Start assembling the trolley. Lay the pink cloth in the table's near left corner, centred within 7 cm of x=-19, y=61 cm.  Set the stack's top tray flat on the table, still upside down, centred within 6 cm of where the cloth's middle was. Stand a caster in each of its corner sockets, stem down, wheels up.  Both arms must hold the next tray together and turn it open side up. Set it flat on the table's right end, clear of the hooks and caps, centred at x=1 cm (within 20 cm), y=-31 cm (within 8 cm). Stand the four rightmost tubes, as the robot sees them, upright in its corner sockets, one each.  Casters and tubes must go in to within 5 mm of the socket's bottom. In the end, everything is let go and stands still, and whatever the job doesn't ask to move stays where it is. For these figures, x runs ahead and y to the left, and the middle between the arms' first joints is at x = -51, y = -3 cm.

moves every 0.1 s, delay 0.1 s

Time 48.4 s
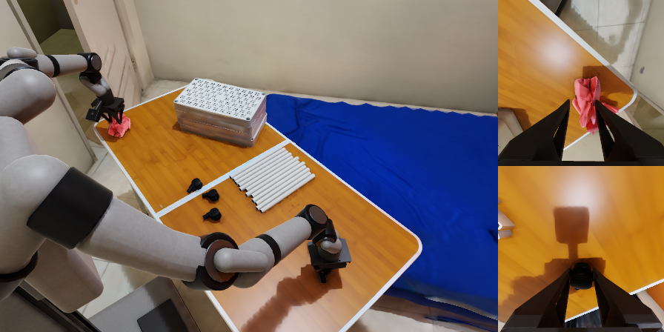C547 R553715350505600501600495507037e484622307 L369701494501600500403501525040e354608430

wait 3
R487487506
R474474512
R469478517501501499490
R476486515501502497490
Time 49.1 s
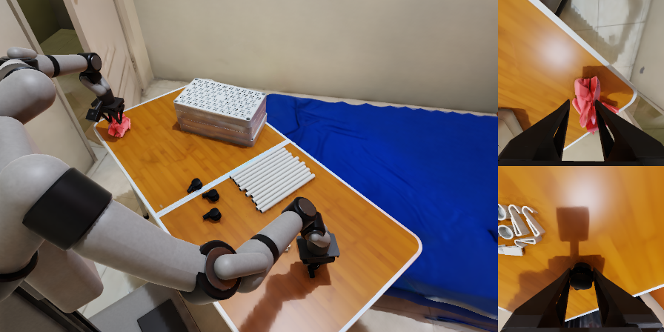C547 R543710355504600501600496507037e485621302 L369701494501600500403501525040e354608430

R472497511
R477501508
R476501510
R474499511500502500490
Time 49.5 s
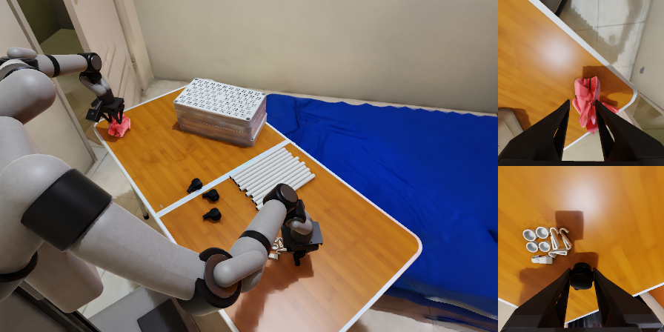C547 R535708358505600501600495506037e485621299 L369701494501600500403501525040e354608430

R465499518
R475501514
R475501514501501501490
R472499515
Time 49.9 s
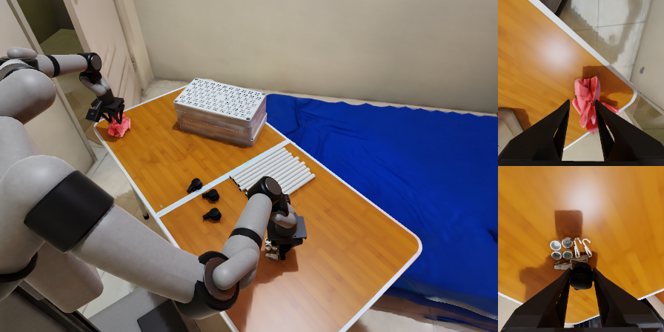C547 R525708363505600500600495504037e484623299 L369701494501600500403501525041e354608430

R464499520
R474500516
R474500514500500500490
R471499515
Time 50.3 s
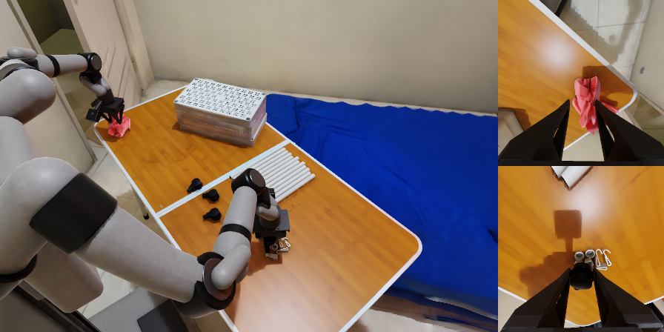C547 R515708368505600500600495503037e482627301 L369701494501600500403501525041e354608430

R464501520501501501490
R472500518
R479504511
R484505509
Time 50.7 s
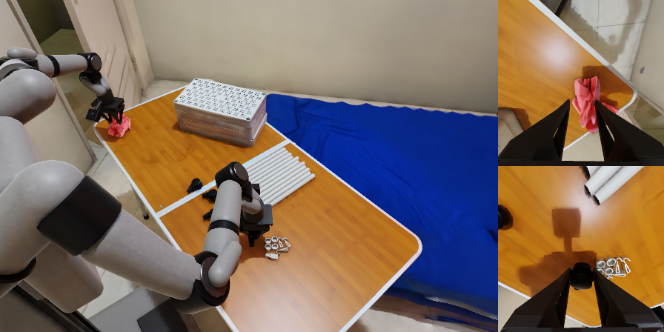C547 R504709373505600500600495502037e479632304 L369701494501600500403501525041e354608430

R483505511
R485503510
R490502508
R493502506e499500505
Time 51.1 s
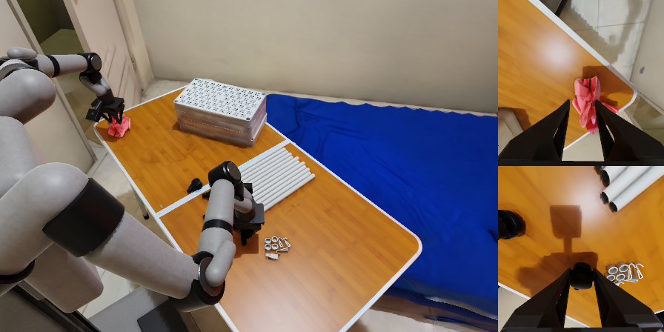C547 R498711376504600500600496502037e478635306 L369701494501600500403501525041e354608430

R497503504e500498505
R499505501
R502503503
R500503504
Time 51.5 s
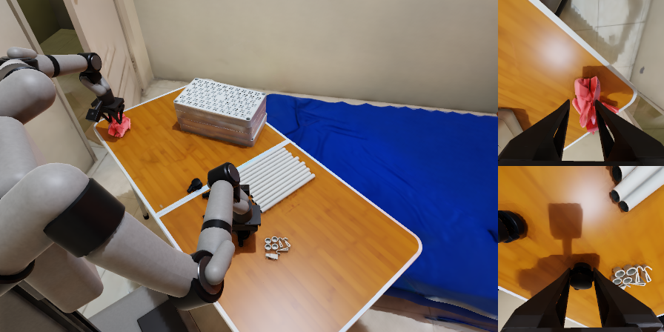C547 R497713376504600499600496501037e477636306 L369701494501600500403501525041e354608430

R500504503
R501504503
R501503502
R502501502
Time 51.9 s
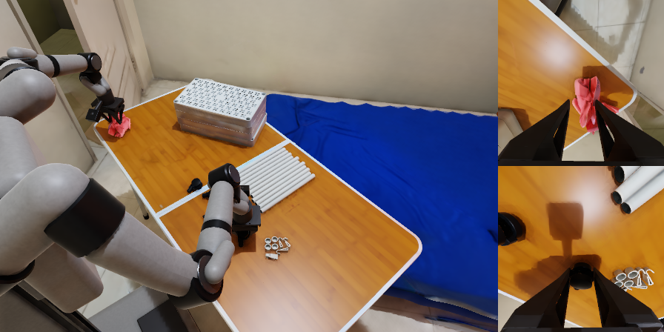C547 R496714376504600499600496501037e477636307 L369701494501600500403501525041e354608430

R502499503e502496503
R502499502500501499515e502496503
R500499502500500500515
R501498503501500499514
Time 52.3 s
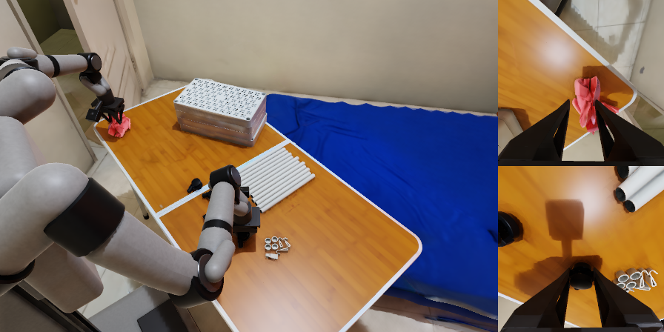C547 R496715376504600499600496501042e477636307 L369701494501600500403501525041e354608430

R501499502
hold
hold
hold
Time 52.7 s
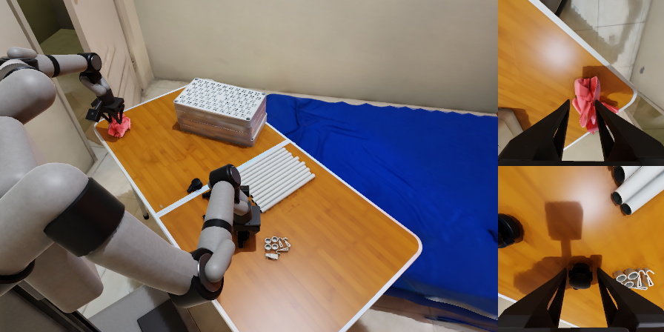C547 R497715376505600500600495501050e477636307 L369701494501600500403501525041e354608430

hold
hold
hold
hold
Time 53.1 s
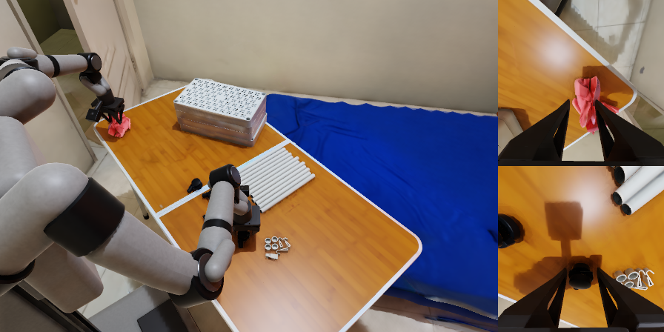C547 R497715376505600500600495501050e477636307 L369701494501600500403501525041e354607430

L514494497501496498500
L527488495502493496500
L534484494503492495500
L520486501504494497500
R500491500 L518486500503494497494
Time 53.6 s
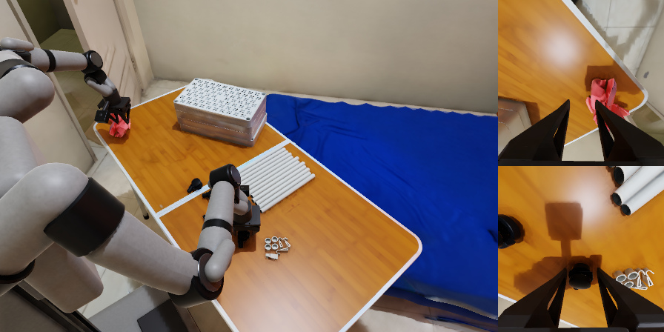C547 R497715377505600500600495501050e477635307 L379698491506600502401506516041e352601429

R500482500e507488498 L524488497503492496494
R500476499e509485498 L533486492503491495500
R505484496 L524488498503494496500
R502486490498496500500 L519488499503494497500
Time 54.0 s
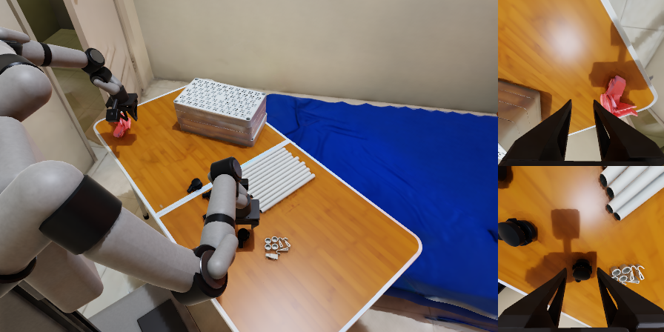C547 R497707379505600502600495501050e480631306 L391692488513599507401513506034e350593428

R501483485498493501500 L523489498503491496500
R503477484499492501500 L534487491502491494500
R506484490500495499500 L524490495502495496500
R502490486499493500500 L519490497503494497494
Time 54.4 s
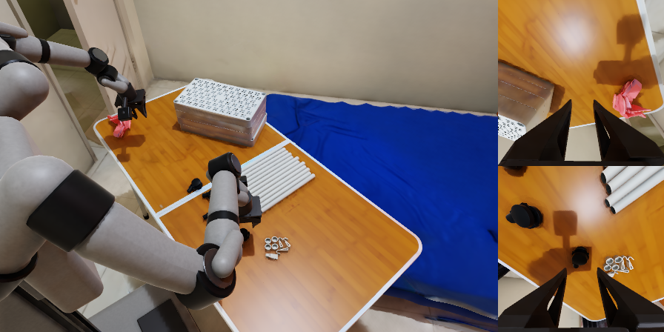C547 R498700374506600501599494510050e483622302 L401688487518598512402518496034e349589427

R499492482498490502500e509465488 L523491497503490496494
R503489477498488502500e509457485 L535488491502491494500
R512487487499494498500 L524491494502495496500
R510488485499493499500 L522493495502494497500
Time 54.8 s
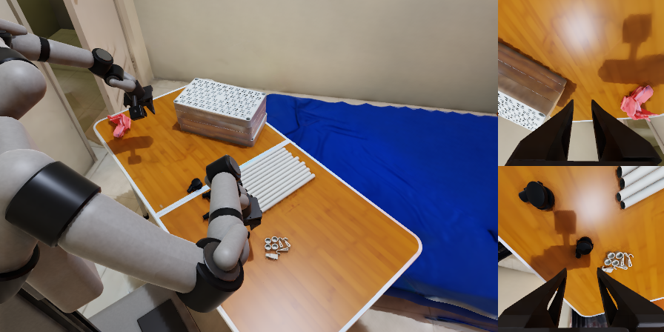C547 R497698369503600501597497522050e486613299 L409684486521596518404524486028e349586426

R502490484499489500500 L527493493502491496500
R504489476498488501500 L536490490502491494500
R509489485499494499500 L526492492501495495500
R507489486499493499500 L522494494502494496494
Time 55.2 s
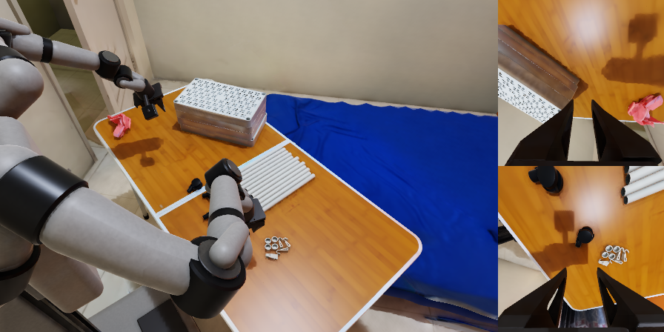C547 R498693364502600501594498535050e486603294 L420680484525594524407530477028e349586426

R503489484499489500500 L526495494502491496494
R503489477498487501500 L537491490502491494500
R509490484499493499500 L527494491501495496500
R506490485499493499500 L523495493502494497500
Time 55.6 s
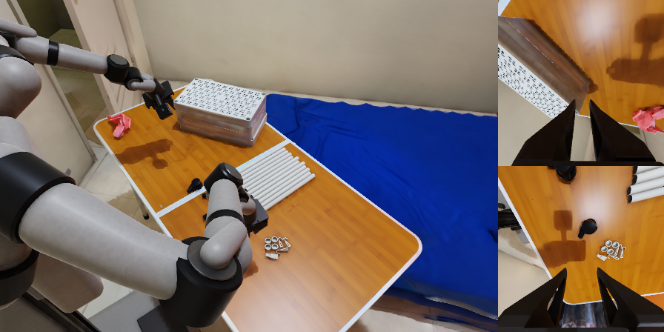C547 R499689359501600502588498547050e485595288 L431677482528591530413537469022e351588427

R502490483499490500500 L527495493502491496500
R502489476498488501500 L538492489502491493500
R508490484498493499500 L528496489501495495500
R506490484498493499500 L524496492501494496494
